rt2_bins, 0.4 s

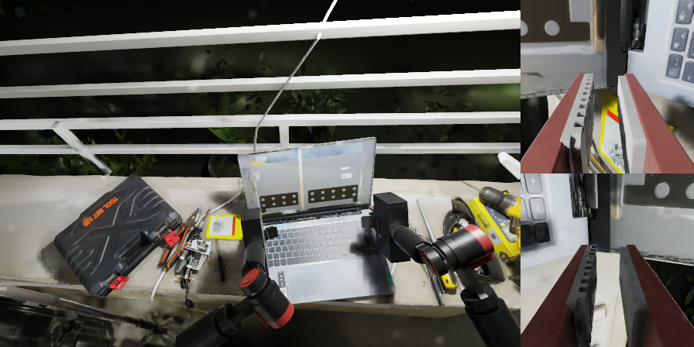R 600 -152 83, 65 12 -75, 74 14 66, 11. L 542 165 84, 65 14 -75, -74 -15 -66, 11. Camera 255 42 844, 51 15 -85, 10 -99 -11

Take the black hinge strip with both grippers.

0 131 130 125 128 128 128 214 131 129 125 128 128 128 214
